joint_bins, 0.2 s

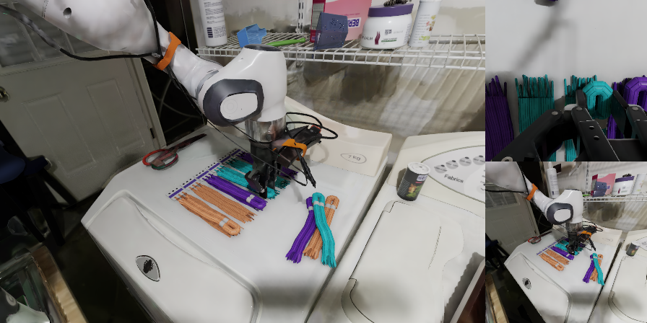R joints -2 22 -18 -115 10 137 -115, 571 -198 22, 0 0 -100, -100 0 0, 30. Camera 194 -488 446, 59 58 -57, 66 -75 -8

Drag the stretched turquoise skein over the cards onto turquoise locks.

129 128 127 128 128 128 128 1
